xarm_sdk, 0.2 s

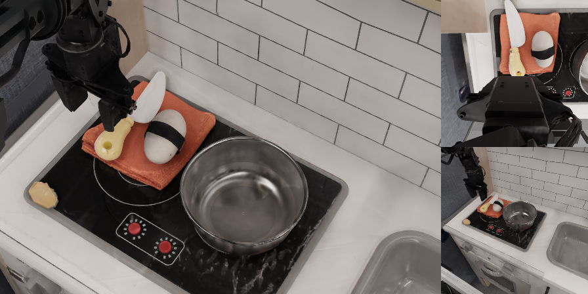R 318 159 82, -1 0 -100, 1 -100 0, 40. Camera 43 -174 616, 47 32 -82, 56 -83 0
arm.set_servo_cartesian([317.8, 158.9, 82.2, -179.9, 0.3, 0.8])
arm.set_gripper_position(611)

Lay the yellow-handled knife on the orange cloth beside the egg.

arm.set_servo_cartesian([318.0, 158.4, 88.3, -180.1, -0.5, 0.8])
arm.set_gripper_position(627)
